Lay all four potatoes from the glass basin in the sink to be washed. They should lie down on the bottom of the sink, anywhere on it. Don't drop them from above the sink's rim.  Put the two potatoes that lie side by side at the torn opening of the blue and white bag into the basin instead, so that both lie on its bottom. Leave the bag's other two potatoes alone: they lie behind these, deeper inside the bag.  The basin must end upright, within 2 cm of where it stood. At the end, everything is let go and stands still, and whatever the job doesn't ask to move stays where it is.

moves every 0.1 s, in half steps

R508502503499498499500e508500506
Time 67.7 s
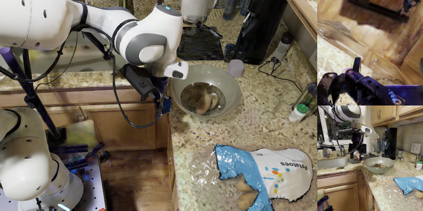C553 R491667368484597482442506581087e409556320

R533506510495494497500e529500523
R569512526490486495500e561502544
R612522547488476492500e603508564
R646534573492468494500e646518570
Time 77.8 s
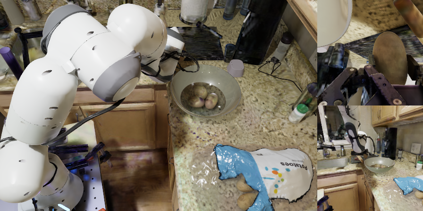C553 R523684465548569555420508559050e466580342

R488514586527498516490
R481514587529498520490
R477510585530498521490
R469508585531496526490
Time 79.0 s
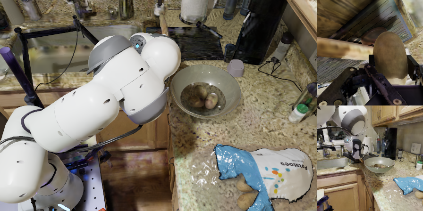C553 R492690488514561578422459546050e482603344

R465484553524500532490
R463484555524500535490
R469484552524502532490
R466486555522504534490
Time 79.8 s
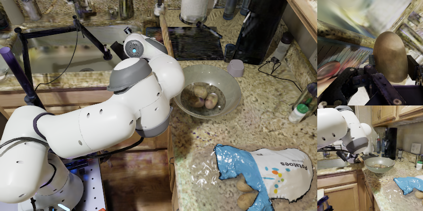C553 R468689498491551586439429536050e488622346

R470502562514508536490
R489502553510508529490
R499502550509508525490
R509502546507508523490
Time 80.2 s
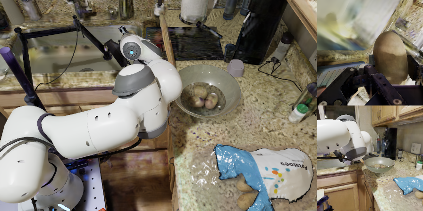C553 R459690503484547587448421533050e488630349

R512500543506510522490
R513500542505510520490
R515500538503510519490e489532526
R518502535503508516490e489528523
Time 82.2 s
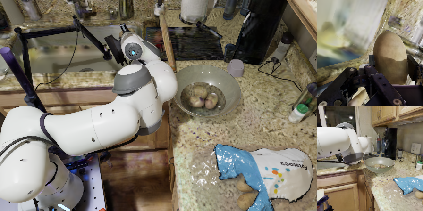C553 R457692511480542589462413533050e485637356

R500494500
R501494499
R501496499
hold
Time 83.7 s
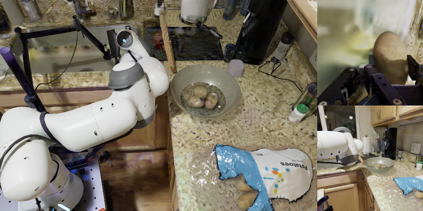C553 R460713521497566576488425565050e478642366

R427712488418534531490e424562579
R401716452415526534490e418562574
R375704424413518535490e417560566
R359684400415510534490e419556559
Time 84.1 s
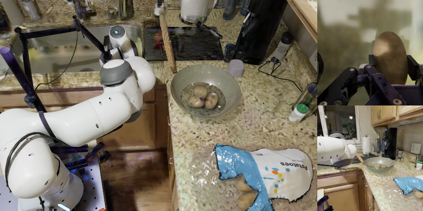C553 R446744514494591542512459590050e468650376

R354654389420504534490e422550551
R360618389429500532490e428542543
R381584403442496528490e442532534
R415550429459494520490e456522523
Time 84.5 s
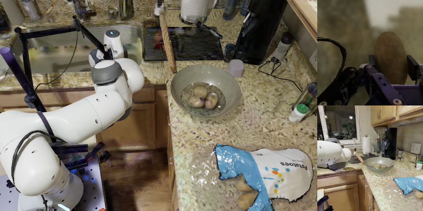C553 R427762499482598511519493598050e459656381

R448524458475494514490e472510514
R472508474484492509490
R483502481488492508490
R485500484490492507490
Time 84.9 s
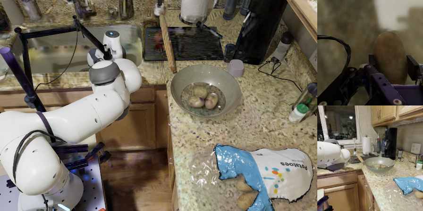C553 R425764497479598506519498598050e456658383

R482500483491492505490
R480500483491492505490
R481500488494494505490
R488500492497496503490
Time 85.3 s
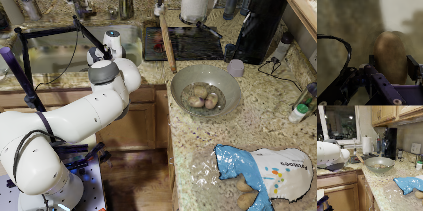C553 R422764495477597502517502599050e456658383

R496500496
hold
R504500499
R504500499
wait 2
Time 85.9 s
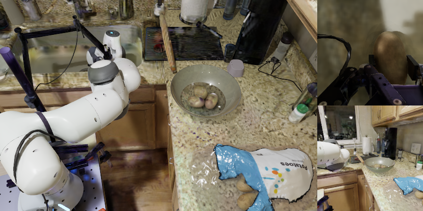C553 R422764495476597502516502599050e456658383

R517482525513500502523
R533464551525500504523
R552440579541500506523
R567424593551502506516e541472480
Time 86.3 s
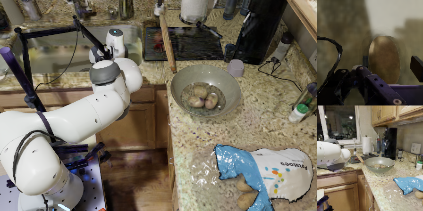C553 R426759503474596513516491598070e457657382

R574414592556502503506e548464476
R574408582558500499500
R569402565557500495500
R561398553556500493500
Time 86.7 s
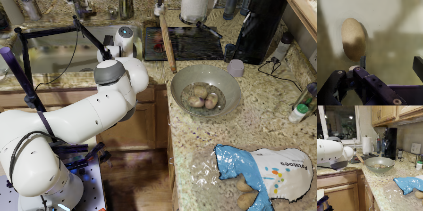C553 R438745518474587542519462591073e463654379

R553392535556498490500e553448466
R546386521556496487500e553440466
R534378493555490486500
R527370467550486484500
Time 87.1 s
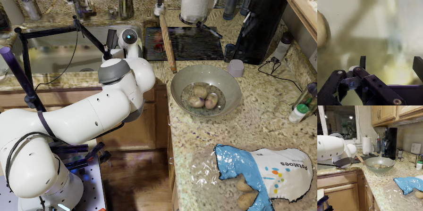C553 R447727525477572566516436575073e469648375

R532372431542480484500
R541378402532478482500
R543402389521478481500e582404400
R540422386514478479500e569410400
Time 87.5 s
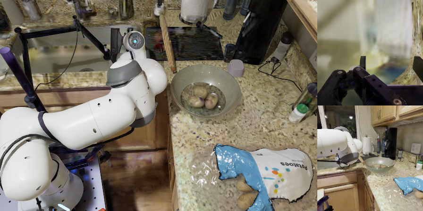C553 R457710517478562576504423564073e479639364

R530436393510478481500
R510454413507482483500
R506454417506482486500
R506452417508480485500
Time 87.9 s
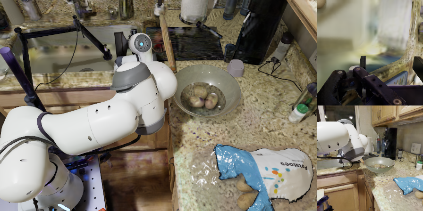C553 R464705506478562576492422562073e486632353

R513446413508478482500
R511452423508482485500
R512452417507482483500
R510452413508480482500
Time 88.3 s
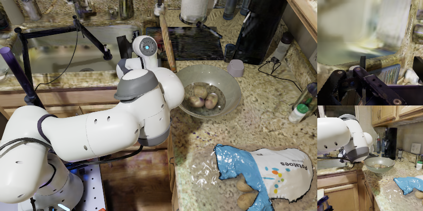C553 R469699496477560577481420557073e490629342

R512446409508478479500
R507452421508482482500
R511450420507480478500
R517450420507478475500
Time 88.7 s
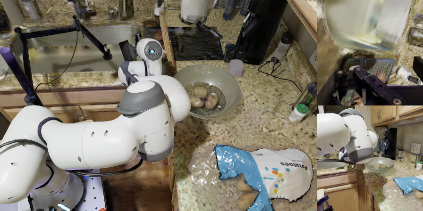C553 R474694486477559577468420552073e493627330

R520446420507476472500
R534444421503474468500
R542446422499472466500
R535454437497476470500
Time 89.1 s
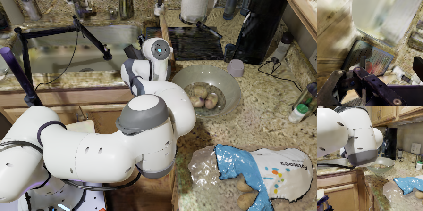C553 R482689476478563574450427547073e494625318

R539456441495474470500
R543460443489470470500
R533466456491474475500
R541462453489472475500
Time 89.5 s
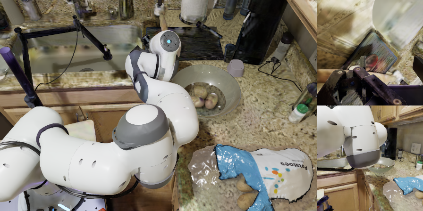C553 R489685468477571567435438544073e494623311

R551464449486466472500
R543470461490474480500
R555464459488472478500
R559464452487468477500
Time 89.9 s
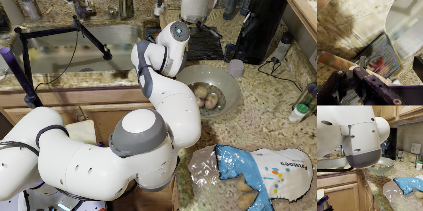C553 R495683461475578557423448538073e493621308

R550468463490474480500
R560466459488472478500
R568468453487470477500
R562472458488474478500
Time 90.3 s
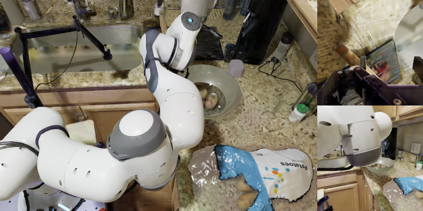C553 R502680454474584548414457528073e493620307

R572468454487474477500
R578470449484470474500
R572472457487474477500
R580474455486472475500e494470514
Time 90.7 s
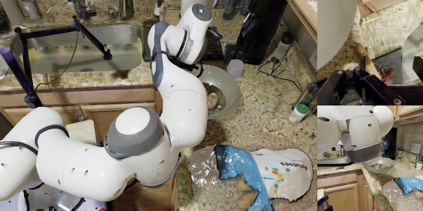C553 R510678447475589538407467517073e492617307

R585478454484470474500
R574482463487474477500
R581490462484472474500
R586498458483468469500
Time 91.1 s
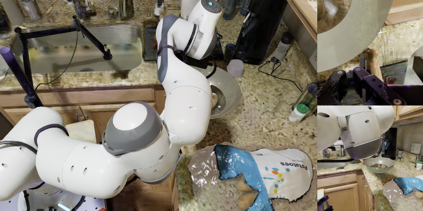C553 R518678440477593528403475504073e492615309

R577498466486474472500
R584508462485472471500
R593520457482468468500
R583520463483474472500
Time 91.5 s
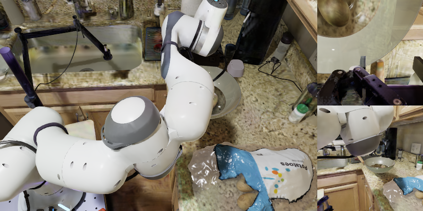C553 R526679434481596519402483489073e491614311

R586524464483474472500
R583526463483474472500
R583526463483472472500
R568516474487482477500
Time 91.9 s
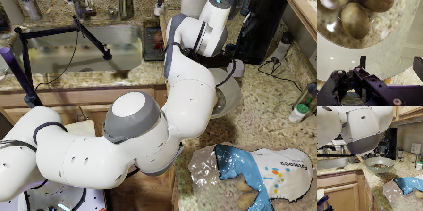C553 R533684429486599510403489477073e491613313

R561512478488484478500
R558510480488486478500
R556510479488486478500
R555510480490488480500
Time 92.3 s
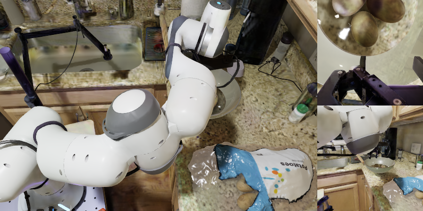C553 R537687427490599506405492469073e492613315

R552506483490490480500
R550506484491492481500
R548504484491492481500
R548504484491492481500
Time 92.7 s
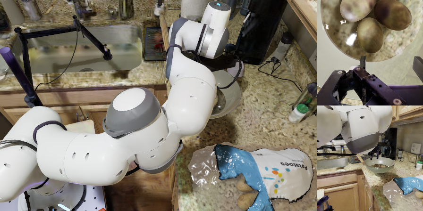C553 R539689425493600503406494465073e492613315

R546502485492492483500
R542500489494496484500
R539498492495498486500
R534496493495498486500
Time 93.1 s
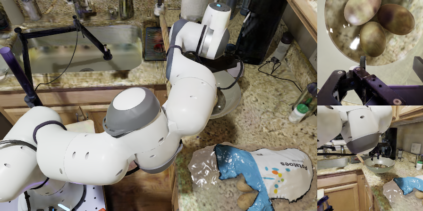C553 R541690424494600502407495463073e492613316

R533494495495500486500
R533494495495500486500
R533494495495500486500
R527496497496500490500
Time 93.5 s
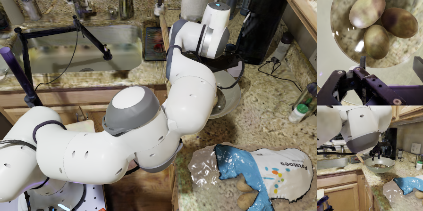C553 R543689423497600501407498463073e491613316

R517496501499500493500
R510498502
R504500502
hold
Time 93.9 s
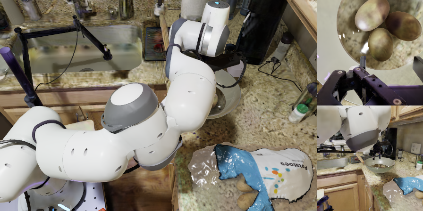C553 R545688423500600499407500463073e491612317

R500504503
R498504504
R498502504
R497502503
hold
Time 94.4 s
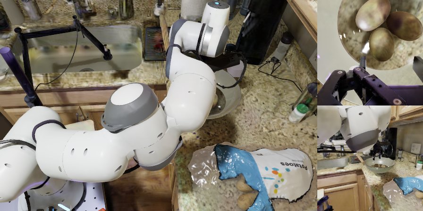C553 R545689423500600500407500463073e491612317

hold
R497502500
R497502500
R497502500
R497502500
R497502500
R497502500
R497502500
R497502500
R500532500
R503556500
R504574499
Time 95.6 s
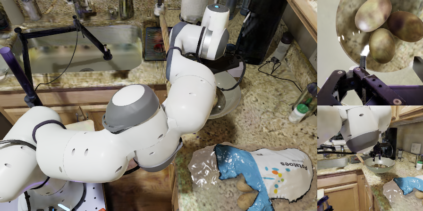C553 R545693423500600500407500463073e491613317

R506566500500498500500
R504558504
R503544506
R504536507
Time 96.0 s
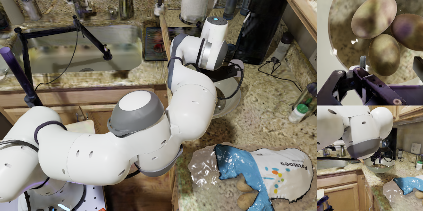C553 R546702422499600501407499462073e493617316

R504530507
R504524507
R504522507
R504520507
